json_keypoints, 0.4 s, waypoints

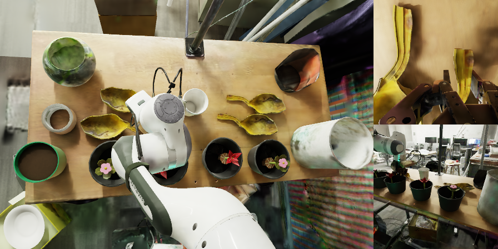R 559 201 26, 0 15 -99, -99 10 2, 27. Camera 444 211 842, 16 -21 -97, -2 -98 21
{"arm": {"points": [558.9, 182.5, 145.0, 582.5, 198.4, 26.0, 535.3, 203.4, 26.8]}}

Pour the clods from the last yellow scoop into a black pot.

{"arm": {"points": [559.2, 187.3, 138.3, 566.3, 206.4, 19.6, 546.4, 208.5, 20.5]}}
